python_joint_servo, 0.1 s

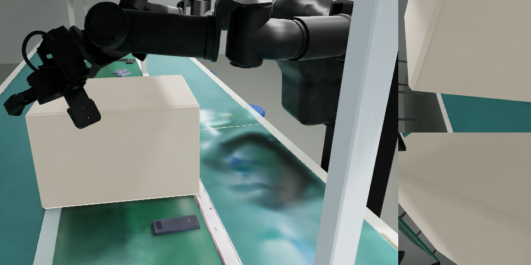R joints -73 -55 54 -67 64 -62 1, 622 -200 289, 52 71 -48, -27 67 69, 108. L joints -98 21 -87 -32 -115 -32 56, 721 105 293, 35 -79 -51, 86 49 -16, 108. Camera 562 998 566, -22 -90 -38, -97 24 0
right.servo_j([-1.275, -0.955, 0.947, -1.174, 1.115, -1.085, 0.015])
right.gripper.move(0.108)
left.servo_j([-1.703, 0.366, -1.525, -0.563, -2.000, -0.555, 0.986])
left.gripper.move(0.108)

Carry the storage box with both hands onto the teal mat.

right.servo_j([-1.322, -0.947, 0.960, -1.132, 1.034, -1.182, 0.102])
left.servo_j([-1.733, 0.300, -1.603, -0.452, -2.113, -0.437, 1.123])
